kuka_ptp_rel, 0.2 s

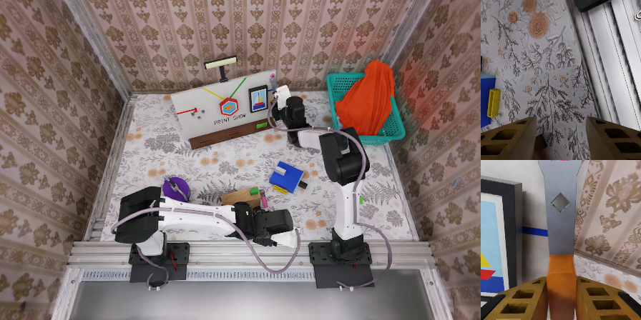R joints 17 124 74 34 3 -10, 575 -124 132, 93 25 -27, 30 -93 19, 18. L joints -88 96 63 -29 -10 28, 64 -89 92, 21 -44 -87, -90 26 -35, 38. Camera -165 4 949, 49 2 -87, 0 -100 -3

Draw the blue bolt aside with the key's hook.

R: PTP_REL {A1 0.03, A2 -0.13, A3 -0.19, A4 -0.14, A5 0.06, A6 -0.09}
R: GRIP(4.2)
L: GRIP(38.5)
